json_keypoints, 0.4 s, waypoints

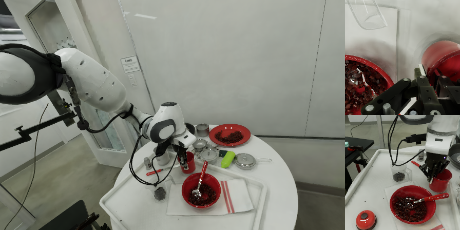R 626 -36 75, 1 -1 -100, 74 68 0, 8. Camera 300 -468 594, 55 73 -39, 71 -66 -24
{"arm": {"points": [625.0, -34.8, 195.4, 615.8, -45.4, 75.4, 636.2, -26.7, 75.4]}}

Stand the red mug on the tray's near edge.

{"arm": {"points": [570.5, -66.3, 284.6, 562.9, -73.8, 164.6, 577.3, -59.9, 164.5]}}
